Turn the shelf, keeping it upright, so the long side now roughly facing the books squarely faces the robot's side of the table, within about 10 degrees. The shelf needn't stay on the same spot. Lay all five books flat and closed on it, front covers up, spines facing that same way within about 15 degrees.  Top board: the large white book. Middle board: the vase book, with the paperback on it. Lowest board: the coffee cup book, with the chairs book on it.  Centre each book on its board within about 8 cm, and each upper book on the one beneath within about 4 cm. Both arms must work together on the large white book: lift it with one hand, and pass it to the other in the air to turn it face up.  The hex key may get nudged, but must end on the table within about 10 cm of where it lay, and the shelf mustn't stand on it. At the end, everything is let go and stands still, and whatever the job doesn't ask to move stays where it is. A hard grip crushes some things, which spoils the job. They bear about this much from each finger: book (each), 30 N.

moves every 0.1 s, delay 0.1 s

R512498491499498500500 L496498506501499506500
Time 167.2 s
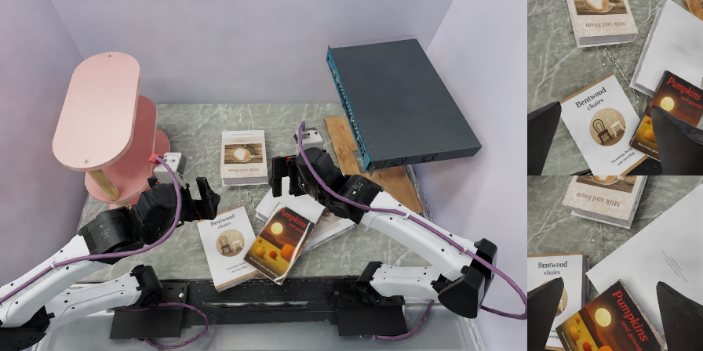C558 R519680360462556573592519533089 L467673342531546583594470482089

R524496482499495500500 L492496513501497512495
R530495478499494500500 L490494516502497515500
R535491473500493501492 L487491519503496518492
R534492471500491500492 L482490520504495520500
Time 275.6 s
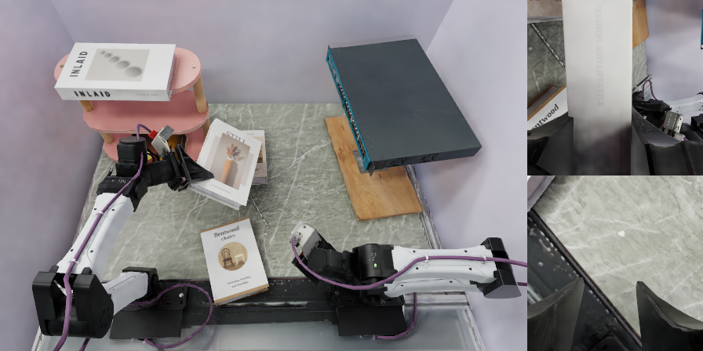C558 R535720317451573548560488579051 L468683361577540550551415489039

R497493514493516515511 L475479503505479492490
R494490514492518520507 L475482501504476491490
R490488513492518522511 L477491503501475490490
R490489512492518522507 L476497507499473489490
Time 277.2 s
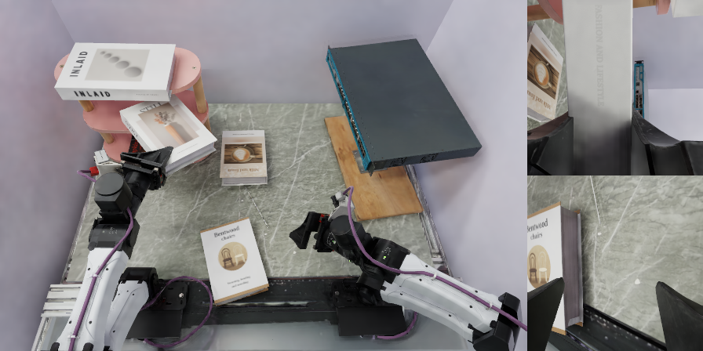C558 R534714335450557565582556515088 L442668371513510599518402508039

R492480519494517526500 L463510537506464492490
R493481519493517525500 L463508535507464492490
R493480520493517525500 L469502524507471494490
R494481521493517525500 L474500513506478496490
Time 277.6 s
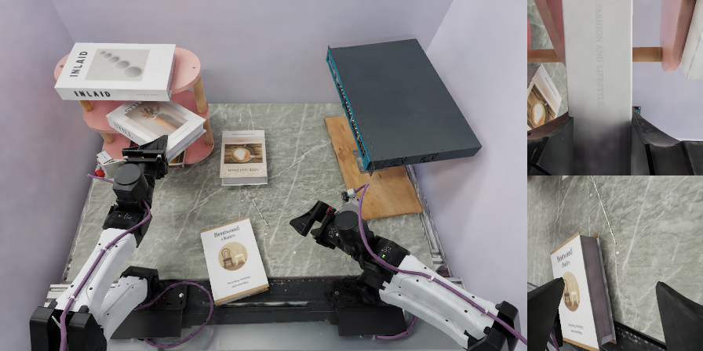C558 R533711340451552570570572496088 L436673382488510599510401511039

R495481521493517525500 L480498503505485498490
R496481522493517525500 L486500500503490499490
R496479522494517525500 L491505499501493500490
R496480520494515522500 L493509499499494500490
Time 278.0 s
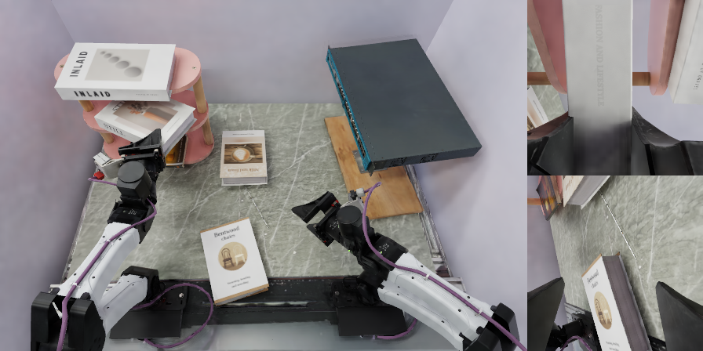C558 R533709346454549574552582478088 L432670384477505597506400506039

R496481517496512520500 L494509499498495501490
R497483513498508515500 L496508500498497501490
R497482512500507513500 L497506501
R497483511500506512500 L499505501
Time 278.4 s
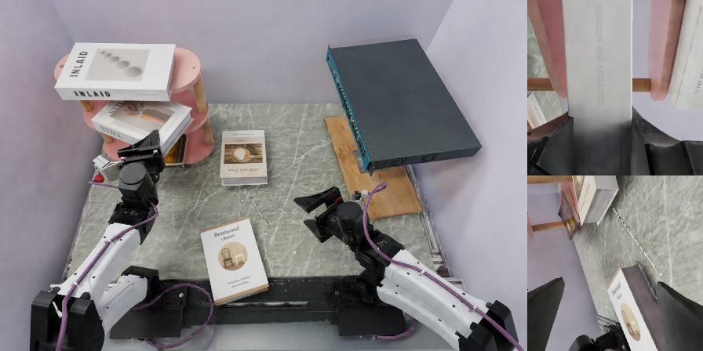C558 R533707350457548577537587467088 L431671384473504596506400506039

R497483511500506512500 L500504501
R499483513499507512500
R498482513500507512500
R498483511501505510500
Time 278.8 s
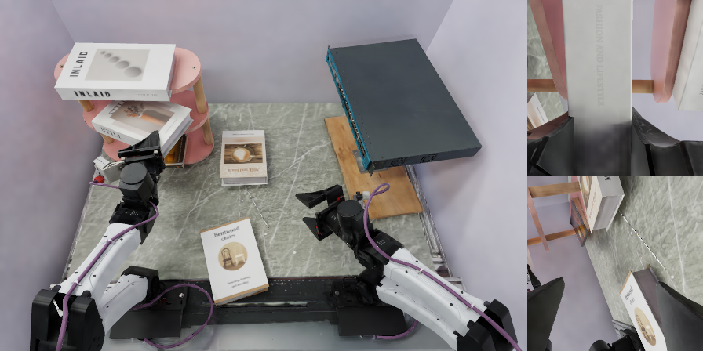C558 R534706352458547578528588461088 L430672384472505596506400507039

R496482508502503508500
R497482506503502506500
R497483505503501505500
R497484505504500504500
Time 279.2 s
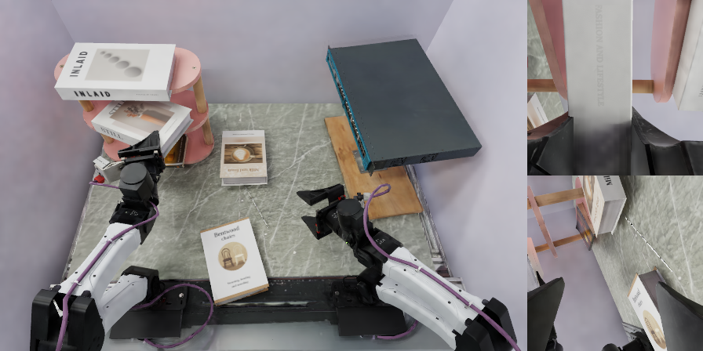C558 R534706353459547578523588458088 L430672384472505596506400507039

R497484505504500504500
R497484505504500503500
R497486504503500503500
R498490502502500502500
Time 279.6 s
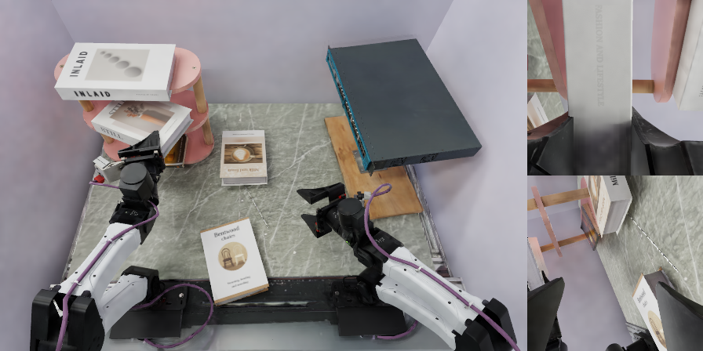C558 R533704354458545579520589460088 L430672384472505596506400507039

R499496501
hold
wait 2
L494501512500492499490
L487501524500485498490
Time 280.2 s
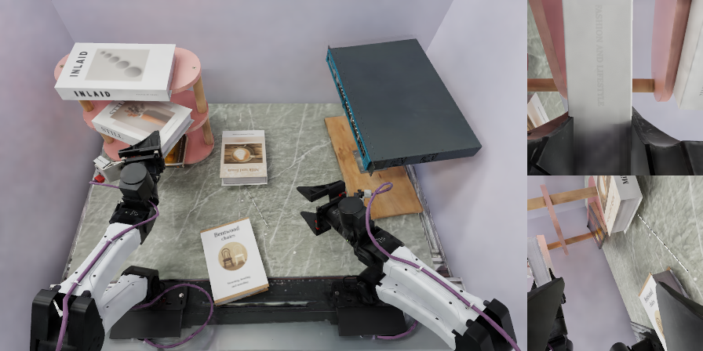C558 R533702354458543580519590461088 L431672384473505596506400507039

L484501535501478498490
L483492538505474497490
L485486536511472496490
L486487534513470495490
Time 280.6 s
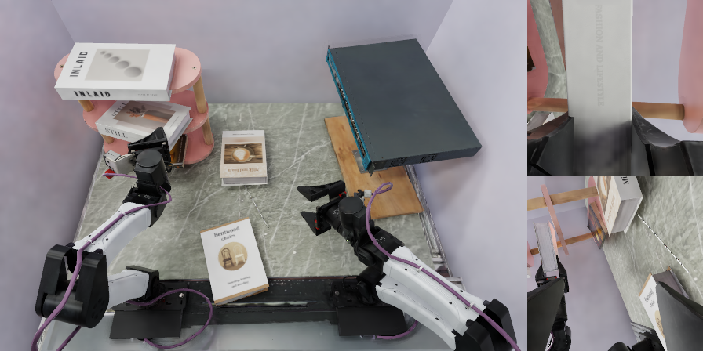C558 R533701354458543580519590461088 L429680395459513590507402517039

L487495523512475495490
L488501513511481495490
L488503503510487496490
L490508501508491497490
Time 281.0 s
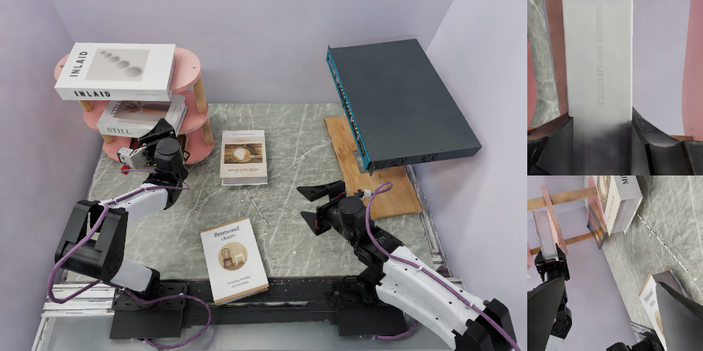C558 R533702354458543580519590461088 L428683404443508582504401513039

L494506498506494497540
L495505496504495497540
L495503495502496498532
L497513494496497500500
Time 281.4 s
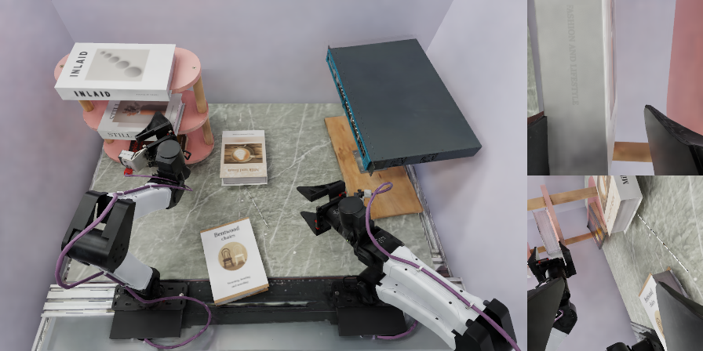C558 R533702354458543580519590461088 L426682405440502580500400503077

L497515495495498501500
L497515495495497501500
L495516485495497501500
L494516477494496501500
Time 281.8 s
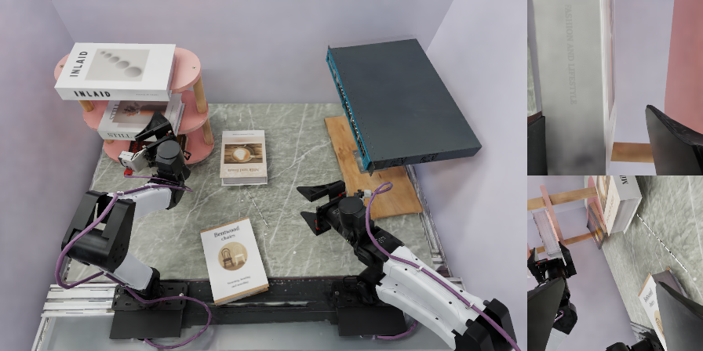C558 R533702354458543580519590461088 L426682404439502579500400502078

L495516478493497502500
L497499480
L499487483503499499500
L499487482503499499500
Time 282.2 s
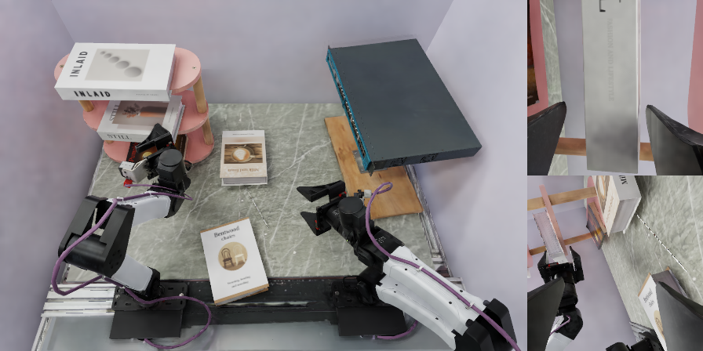C558 R533702354458543579519590461088 L425689398437507577502401511078

L500489486503499499500
L501489489504500498500
L501489490504501498500
L502489490504501498500
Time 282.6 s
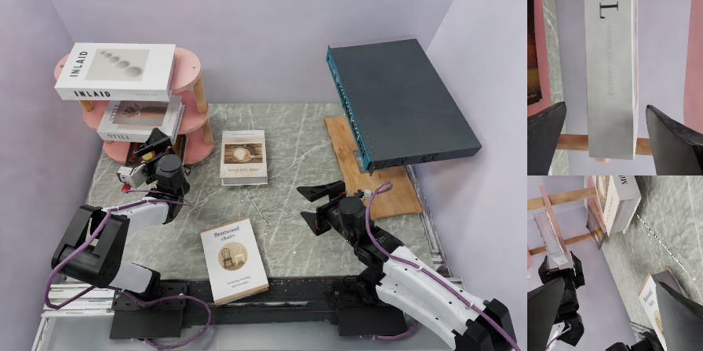C558 R533702354458543579519590461088 L425689394436507577503401511078

L502487490505501498500
L503487490505502498500
L502488492505501498500
L502488495505501498500
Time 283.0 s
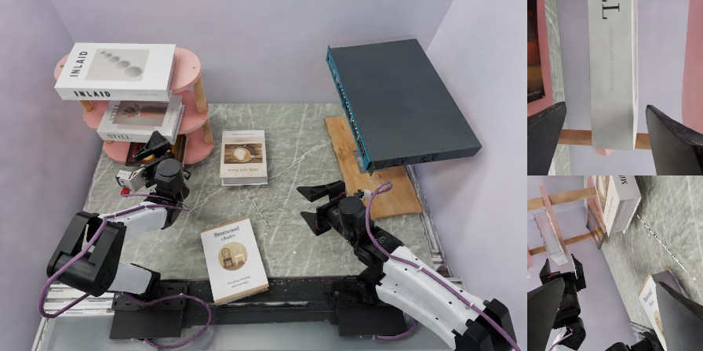C558 R533702354458543579519590461088 L425688391437507578503401511078

L502487498505501498500
L501489499504501498500
L501488499504501498500
L501488499504500498500
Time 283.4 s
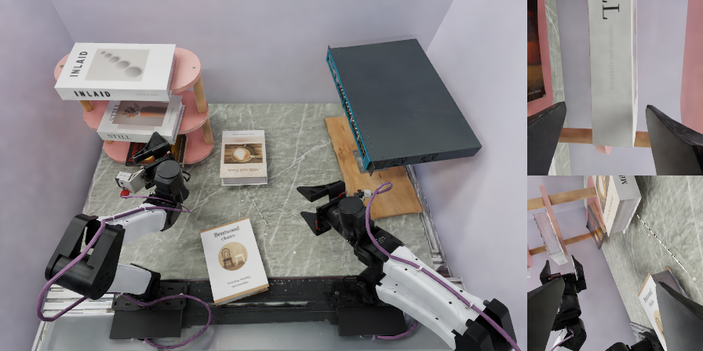C558 R533702354458543579519590461088 L425688390437507578503401510078

L501489499504501498500
L501493500503500498500
L501496501
L501498501
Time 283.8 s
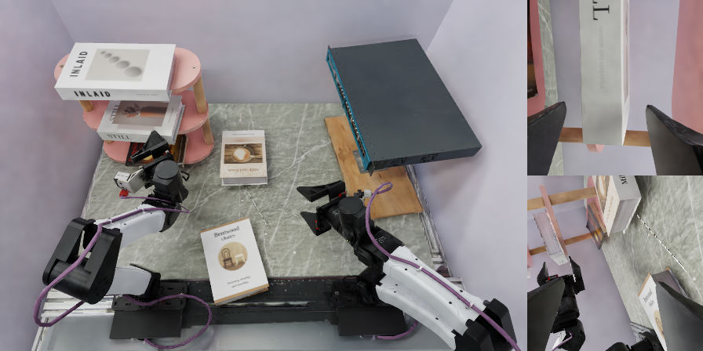C558 R533702354458543579519590461088 L425686390438505578501400507078

L501498501
hold
hold
hold
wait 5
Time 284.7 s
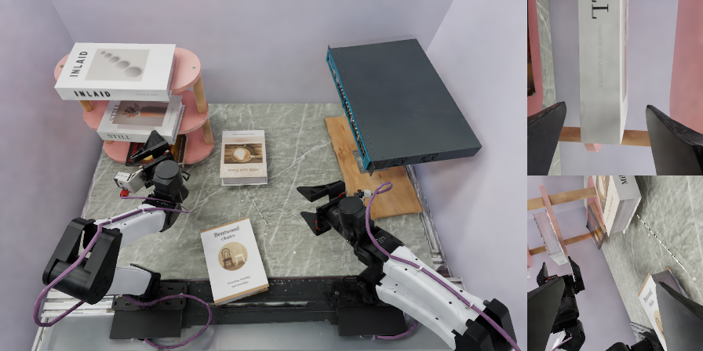C558 R533702354458543579519590461088 L426685390438505578500400506078

hold
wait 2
L500502497499501501492
L500504493498501501492
L500504491498503501484
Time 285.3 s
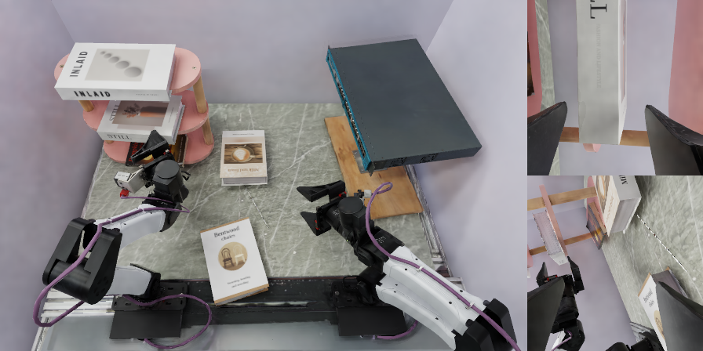C558 R533702354458543579519590461088 L426685390438505578500400506074

L501504490498505500484
L487505493499505499484
L474507498499504497484
L466507506500503497484
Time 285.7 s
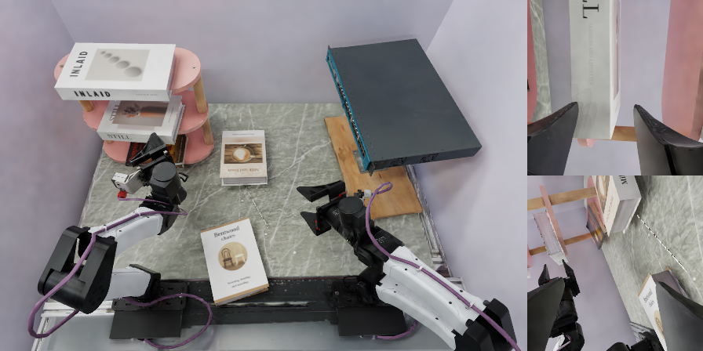C558 R533702354458543579519590461088 L424683388439504579499400504053

L467506512501503496484
L483506518500504497484
L493506522500503498484
L502503527500503499484
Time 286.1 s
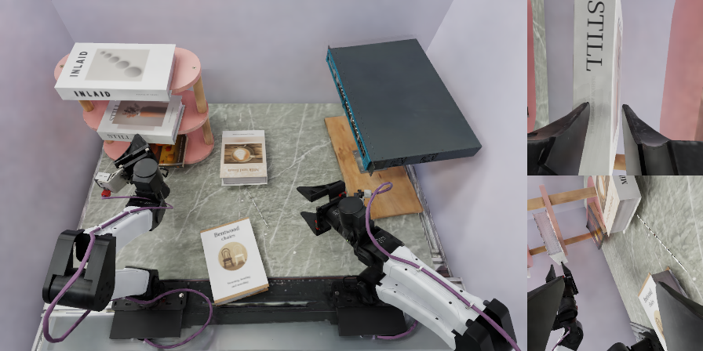C558 R533702354458543579519590461088 L413684391436506577496400504030

L504500528501503499484
L503500528501502500489
L502504528500502500494
L502507527
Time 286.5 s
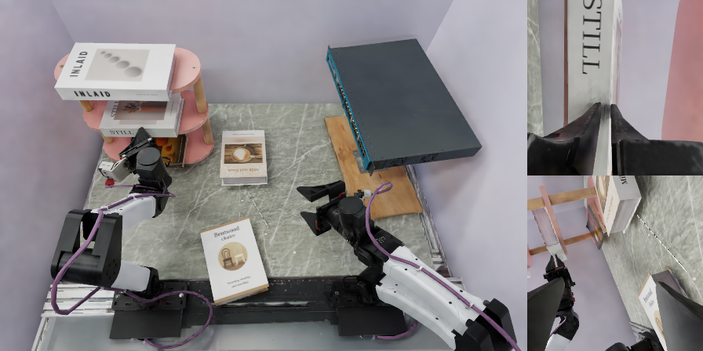C558 R533702354458543579519590461088 L413683399437505577495400503011

L501507527498502500500
L500506511497502501500
L499505498497502501500
L498504487497502501500
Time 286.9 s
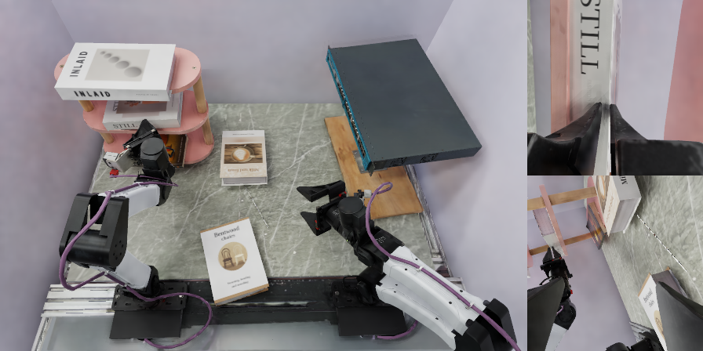C558 R533702354458543579519590461088 L414683406437505578495400502010

L498503484497502501500
L498502483497501501500
L498502485
L499505486497501501500
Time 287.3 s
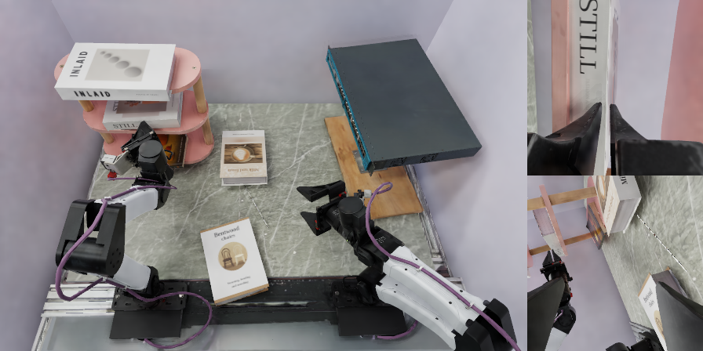C558 R533702354458543580519590461088 L414682403437505578495400502010

L498507486497502501500
L498506486497501501500
L498506489497501501500
L499505492
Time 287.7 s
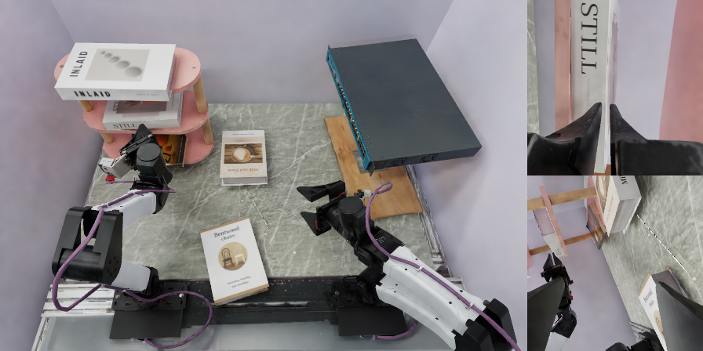C558 R533702354458543579519590461088 L414682400437505578495400503010

L499507494497501501500
L499508494497501501500
L499507494
L499507494
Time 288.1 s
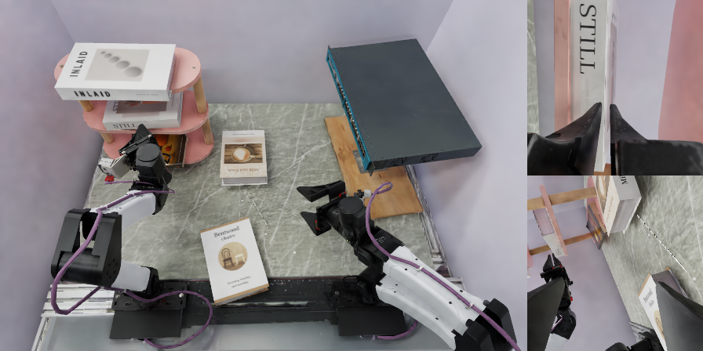C558 R533702354458543580519590461088 L414682399437505578495400503010

L499505496
L500503498
hold
hold
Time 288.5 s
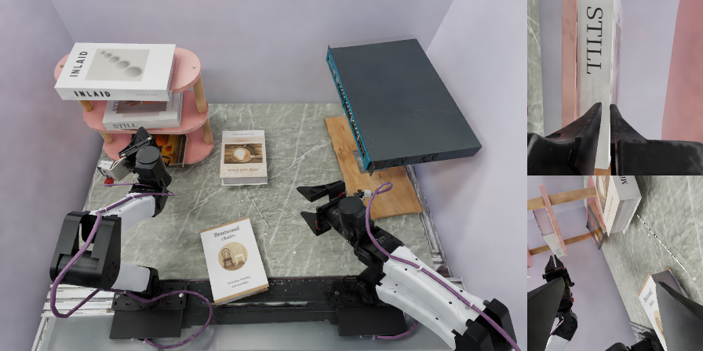C558 R533702354458543580519590461088 L413683398437506578495400504010

hold
hold
hold
hold
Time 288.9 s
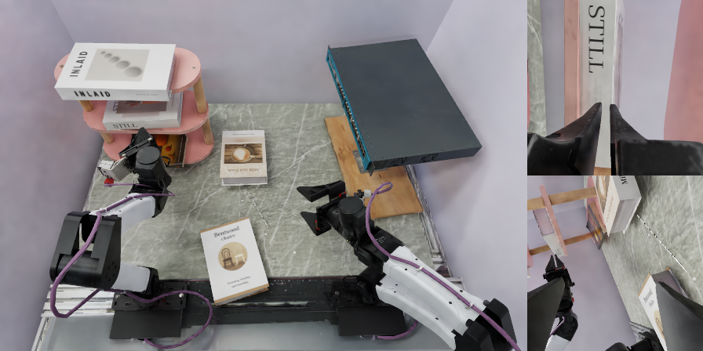C558 R533702354458543580519590461088 L414683398438507578496400505010

L500514497498503498511
L500529495496506497511
L500538493495508497508
L500540495496509495513
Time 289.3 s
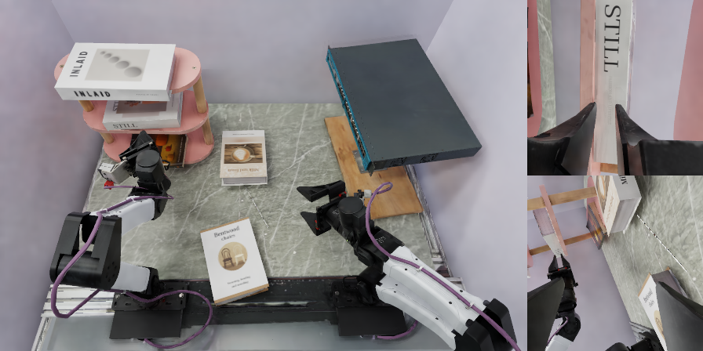C558 R533702354458543580519590461088 L414689396440511580496401510020

L502539499497510494512
L503538502498510494509
L504540502497511493509
L504539502498512493509
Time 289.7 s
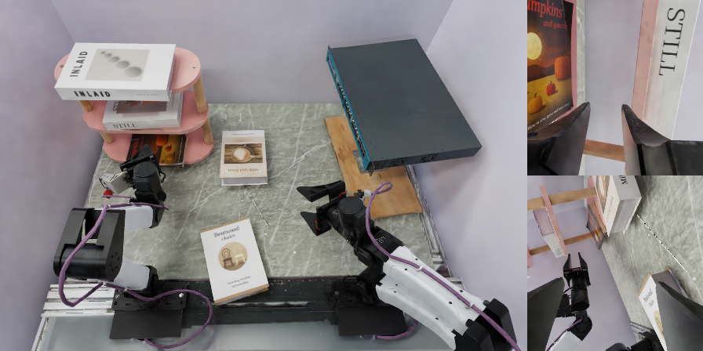C558 R533702354458543580519590461088 L413703394448520583495402520034

L504535502499511493506
L504533503500510493500
L505527505501510494500
L505520506502509494500
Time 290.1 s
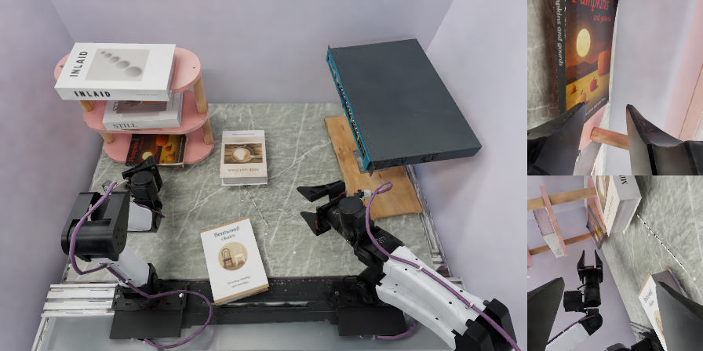C558 R533702354458543580519590461088 L413718392457529585492405529041

L503515506502507495500
L503506506503505497500
L502505506503504497500
L501506506503503498500
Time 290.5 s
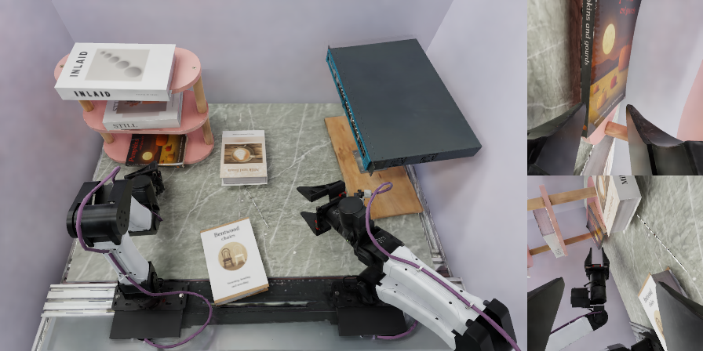C558 R533702354458543580519590461088 L414724393464533587490406532041

L500508506502502498500
L499508506
L499505507502502499500
L498503507503502499500
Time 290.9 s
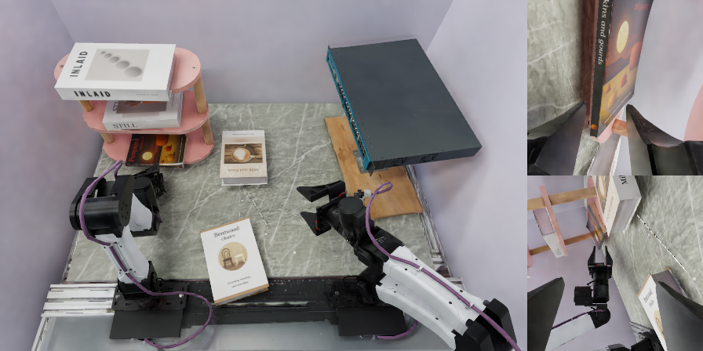C558 R533702354458543580519590461088 L415728393467535588489406534041

L497503508503501499500
L498501508503501499500
L498498508503501500500
L498494509504500500500
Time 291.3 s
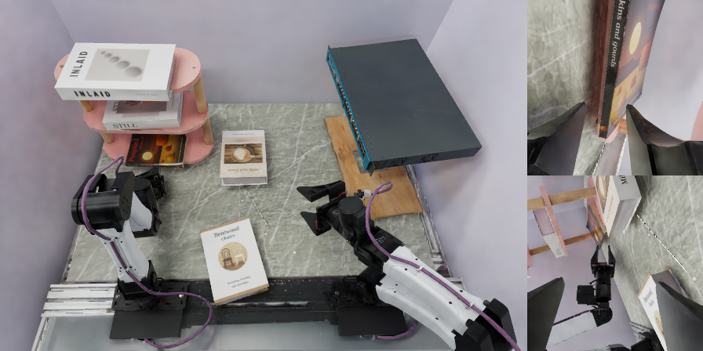C558 R533702354458543580519590461088 L415731392469537588489407535041

L497494509504500500500
L497493509505499500500
L497494509505499500500
L497494507504499500500
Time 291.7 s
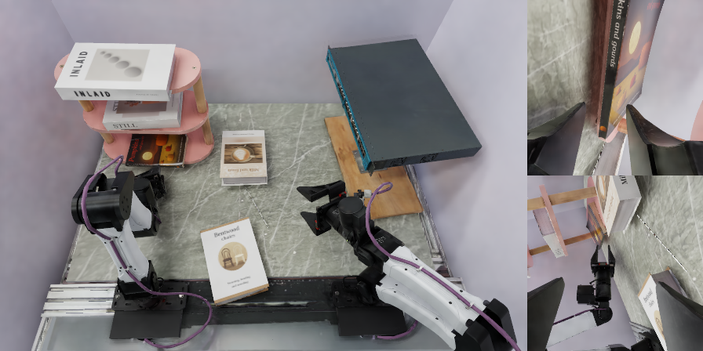C558 R533702354458543580519590461088 L415730393470536588489407534041

L498496504
L498497502
L499498501
hold
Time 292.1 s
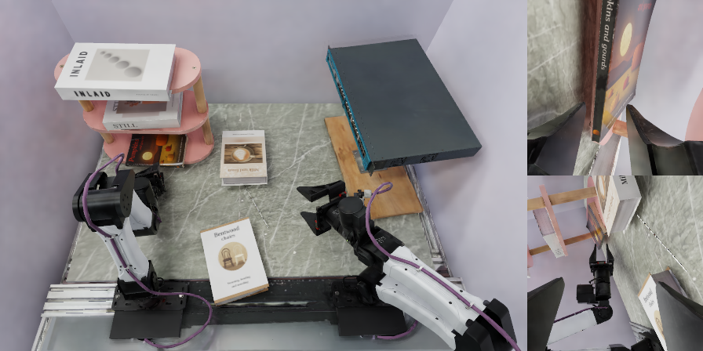C558 R533702354458543580519590461088 L414729395470534589489406532041

hold
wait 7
L497506506
L495511512
L493512519
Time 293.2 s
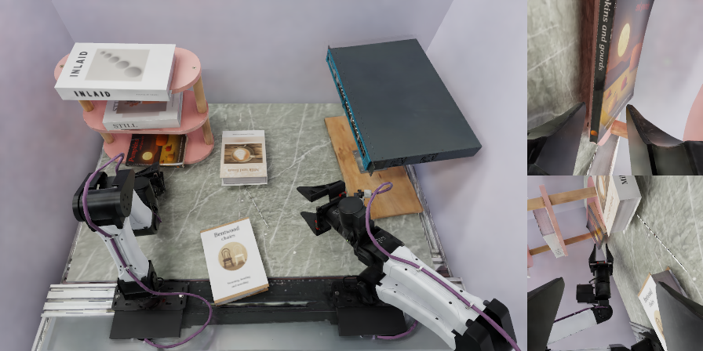C558 R533702354458543580519590461088 L414729396470534589488406531041

L492509521
L493501523
L493499523
L497500514501501501492
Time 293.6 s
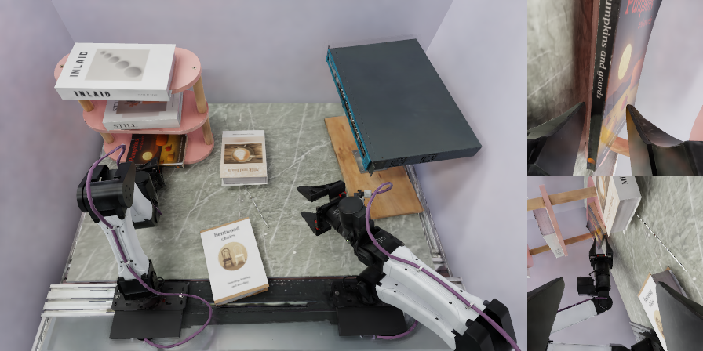C558 R533702354458543580519590461088 L411731403468532589488405530041

L500501505501501502492
L503498500503502502484
L502492500505502503484
L502489500507501504484
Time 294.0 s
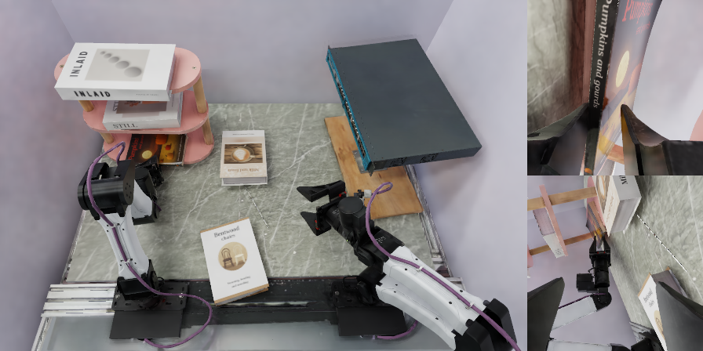C558 R533702354458543580519590461088 L410732405467532589488405530027

L502484500509502504486
L502481501511502505487
L501480501511501505488
L503475492507501504489
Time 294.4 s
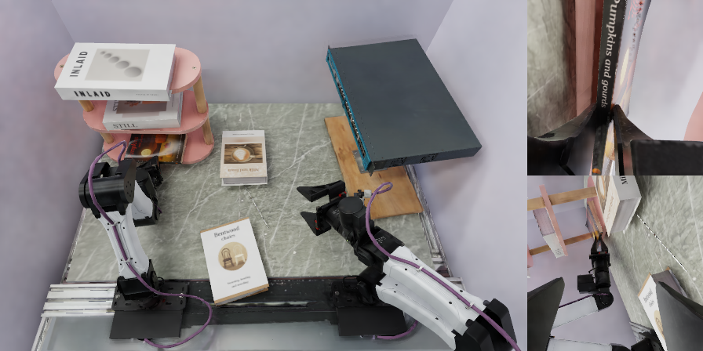C558 R533702354458543580519590461088 L410729405467525591490403523015

L503475481501501502491
L501473467498501502491
L501469460497501502495
L501477471499501502495
